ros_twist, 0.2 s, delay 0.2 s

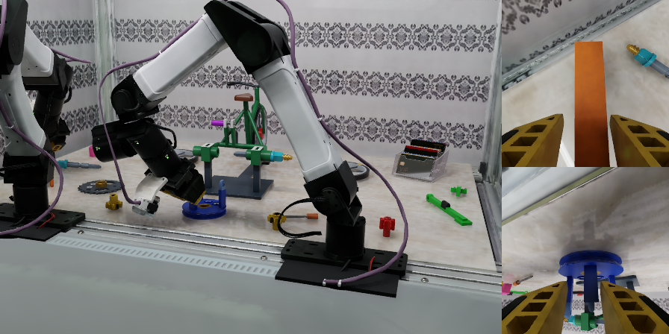R 105 16 46, 54 -25 -81, 43 90 1, 29. L 203 441 82, 31 53 -79, 85 -53 -2, 40. Camera -865 -412 398, 92 29 -27, 30 -95 1

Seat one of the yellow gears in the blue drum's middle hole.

right_twist: {linear: {x: 0.024, y: -0.216, z: 0.084}, angular: {x: 0.81, y: 0.97, z: -0.45}}
right_gripper: {position: 0.050}
left_twist: {linear: {x: 0.181, y: -0.181, z: 0.077}, angular: {x: -0.18, y: 0.48, z: -1.26}}
left_gripper: {position: 0.041}
